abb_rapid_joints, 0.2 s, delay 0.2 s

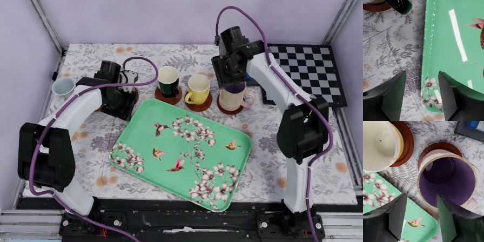R joints 22 117 109 -53 1 4, 441 -123 154, 46 16 -87, 31 -95 -1, 44. L joints -11 95 70 -42 4 10, 349 236 97, 38 -14 -91, -37 -93 -1, 43. Camera -176 4 948, 51 3 -86, 1 -100 -2
T_ROB_R: MoveAbsJ [22.5,116.9,109.2,-53.3,1.3,4.2], vmax, fine, tool0;
T_ROB_R: g_MoveTo 43.5;
T_ROB_L: MoveAbsJ [-10.9,94.9,69.9,-41.6,3.8,10.5], vmax, fine, tool0;
T_ROB_L: g_MoveTo 43.1;

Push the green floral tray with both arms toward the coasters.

T_ROB_R: MoveAbsJ [26.1,110.5,103.9,-64.5,5.3,18.7], vmax, fine, tool0;
T_ROB_R: g_MoveTo 43.9;
T_ROB_L: MoveAbsJ [-11.1,97.4,65.8,-35.2,5.5,12.5], vmax, fine, tool0;
T_ROB_L: g_MoveTo 43.9;
